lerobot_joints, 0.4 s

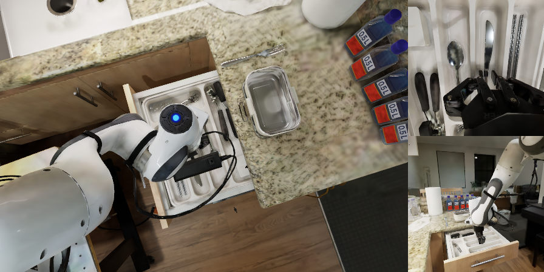R joints 11 33 4 -119 -17 149 -55, 551 127 -96, -1 -14 -99, -100 9 0, 23. Camera 561 56 772, 6 11 -99, 92 -39 1
{"j1.pos": 11.0, "j2.pos": 32.5, "j3.pos": 3.5, "j4.pos": -119.4, "j5.pos": -16.9, "j6.pos": 149.3, "j7.pos": -54.9, "grip.pos": 27}

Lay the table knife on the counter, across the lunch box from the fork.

{"j1.pos": 10.7, "j2.pos": 32.5, "j3.pos": 3.8, "j4.pos": -119.0, "j5.pos": -16.7, "j6.pos": 148.5, "j7.pos": -55.4, "grip.pos": 0}
